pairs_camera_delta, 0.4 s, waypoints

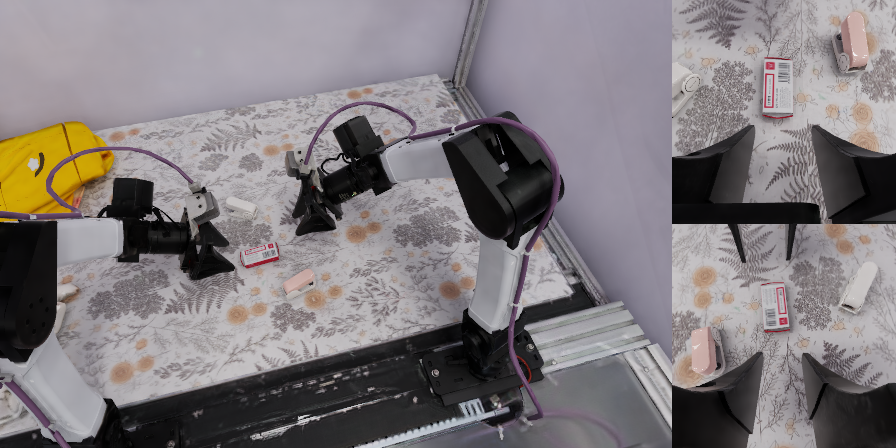R -72 -6 878, -87 42 24, -22 -79 57, 40. L -210 55 872, 84 6 53, 33 73 -60, 56. Camera 795, 0 -58 -81

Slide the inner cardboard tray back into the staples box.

R: position x=+6 y=+3 z=-9 rotation rx=-1.2 ry=-1.3 rz=-0.4 grip=+1 | L: position x=-9 y=-23 z=-23 rotation rx=+3.3 ry=+2.3 rz=-0.1 grip=+1
